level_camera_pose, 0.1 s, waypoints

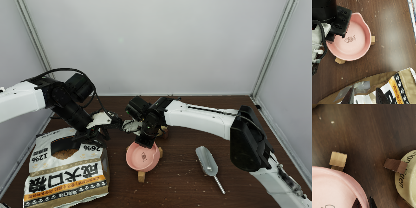R -52 587 495, -24 91 33, 31 -25 92, 13. L -168 477 399, 52 85 -2, -11 4 -99, 28. Camera 669, 0 63 78, 100 0 0
R487647374476591533531475592013 L458619350552585498489504401028

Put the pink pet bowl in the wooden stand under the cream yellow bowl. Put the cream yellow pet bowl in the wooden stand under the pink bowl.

R482653372472591531534479592000 L458619350552586498489504401028
